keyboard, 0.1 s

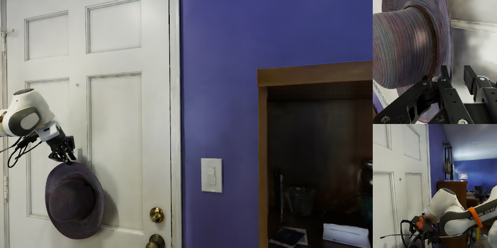R -504 155 1044, 20 80 57, 22 -60 77, 26. Camera -100, 0 0 100, 100 1 0

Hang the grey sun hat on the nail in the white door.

> a3 r11 s8 z41
